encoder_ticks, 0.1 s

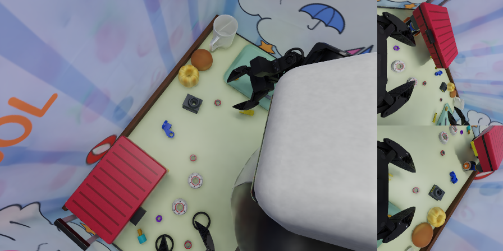R joints 51 -18 -16 -149 14 39 54, 237 -227 106, 47 45 -76, 71 -70 2, 92. L joints 98 22 23 -141 10 -20 -15, 132 231 184, 74 -44 -51, -54 -84 -6, 92. Camera 200 85 871, 12 -17 -98, -82 -58 0
2625,1846,1862,356,2206,2488,2658,92,3168,2300,2306,439,2161,1823,1872,92

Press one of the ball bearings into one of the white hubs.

2700,1833,1877,346,2188,2440,2613,92,3147,2325,2288,422,2143,1917,1880,92
